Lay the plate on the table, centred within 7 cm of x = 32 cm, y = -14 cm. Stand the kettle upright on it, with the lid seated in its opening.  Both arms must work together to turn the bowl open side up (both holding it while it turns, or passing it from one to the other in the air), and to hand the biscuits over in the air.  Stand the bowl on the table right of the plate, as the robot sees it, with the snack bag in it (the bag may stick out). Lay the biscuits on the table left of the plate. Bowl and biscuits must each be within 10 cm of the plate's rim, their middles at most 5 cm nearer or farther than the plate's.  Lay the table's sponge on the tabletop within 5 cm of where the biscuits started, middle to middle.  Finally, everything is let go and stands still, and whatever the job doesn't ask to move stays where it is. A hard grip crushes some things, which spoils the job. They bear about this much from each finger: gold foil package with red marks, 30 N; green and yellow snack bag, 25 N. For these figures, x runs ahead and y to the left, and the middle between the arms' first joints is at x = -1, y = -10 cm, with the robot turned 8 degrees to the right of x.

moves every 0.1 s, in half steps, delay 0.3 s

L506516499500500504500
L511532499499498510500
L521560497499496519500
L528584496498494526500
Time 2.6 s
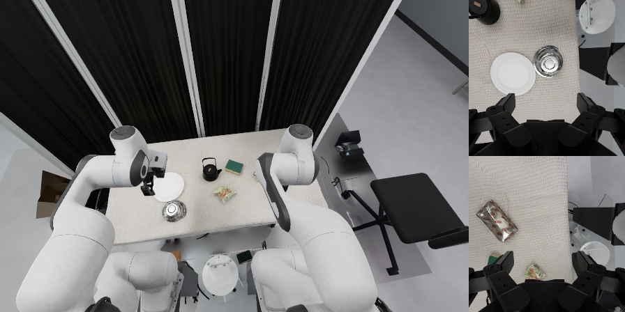C556 R550706359500600502498502400085e549622239 L420708355500600497503497400085e425622237

L530602497498494529500
L520582498496496523500
L518582499496494523500
L519582501497494524500
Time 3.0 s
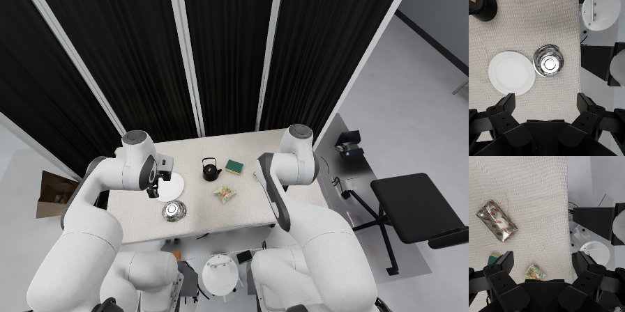C556 R550706359500600502498502400085e549622239 L423714354493600497504497400085e426622238

L523592501498494529500
L521580500497494524500
L521584500497494524500
L519588501498494526500
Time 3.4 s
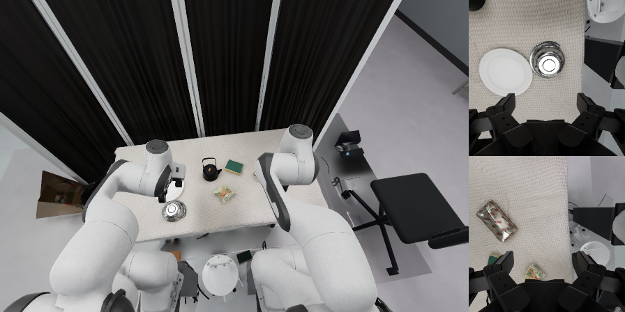C556 R550706359500600502498502400085e549622239 L427725354482598496507497400085e429619244

L520596503499494528500
L517584502498494522500
L519588501495494521500
L517592502496494523500
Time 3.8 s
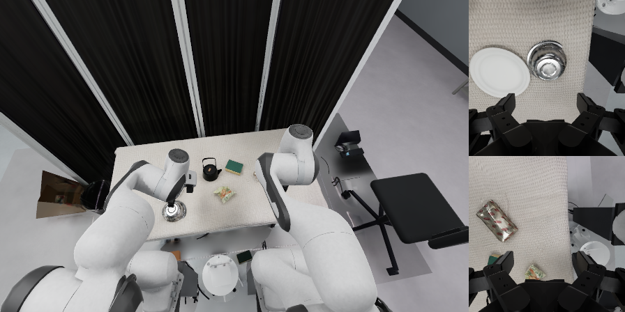C556 R550706359500600502498502400085e549622239 L431736353470595495510498400085e431617253

L521598505497494524500
L523582505496494518500
L522582506496494514500
L514576508495494512500
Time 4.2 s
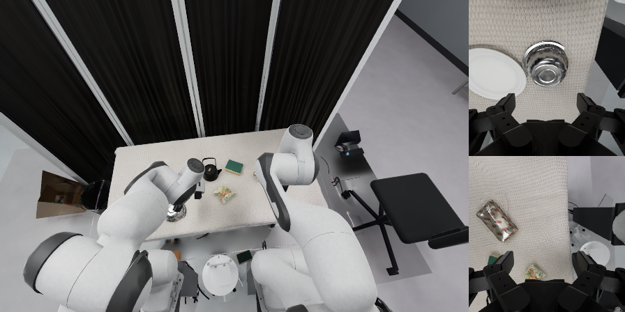C556 R550706359500600502498502400085e549622239 L433747352458590494512499401085e434615266

L506570506498494513500
L504562503495494512500
L503552501497494511500
L504542503496494509500
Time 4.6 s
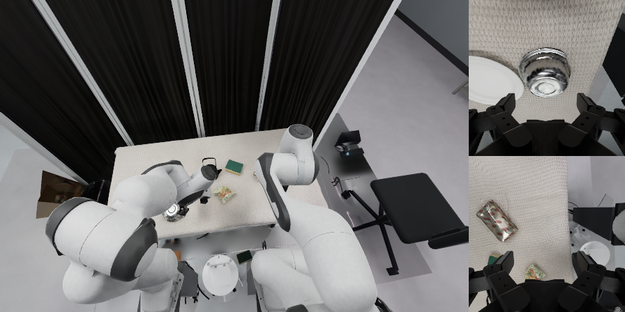C556 R550706359500600502498502400085e549622239 L435758352449586493513500401085e434615283

L499532503498496508500
L493526504498496505500
L490524503
L485522502
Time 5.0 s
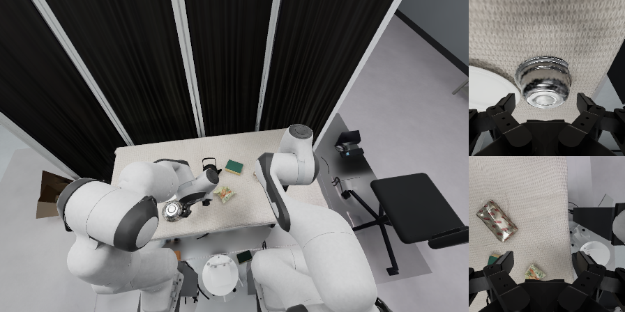C556 R550706359500600502498502400085e549622239 L435765352446584491515500401085e431617295

L483522502
L487520501
L491518500
L496516500
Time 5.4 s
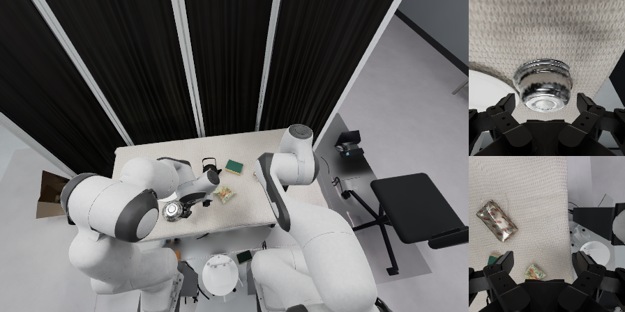C556 R550706359500600502498502400085e549622239 L434767352445583491516499401085e431618299

L496512502
L497512504
L497512504
L497512504
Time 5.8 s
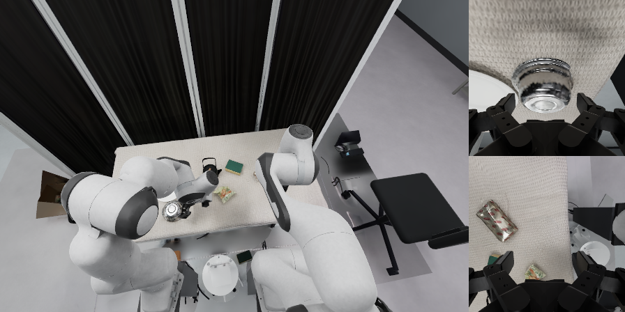C556 R550706359500600502498502400085e549622239 L433768351445583490516499401085e430618300

L497510504
L498508501
L498506501
hold
hold
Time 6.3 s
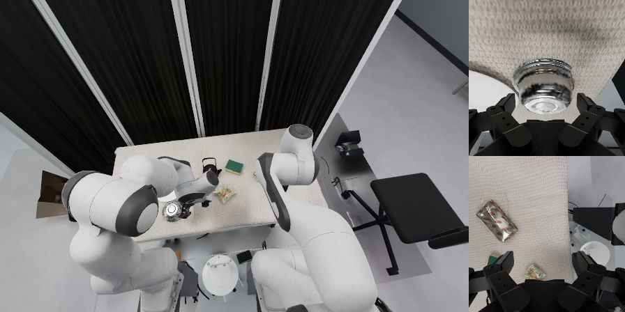C556 R550706359500600502498502400085e549622239 L433769352445583490517500401085e430619302

hold
L500496500
L500496500
L500496500
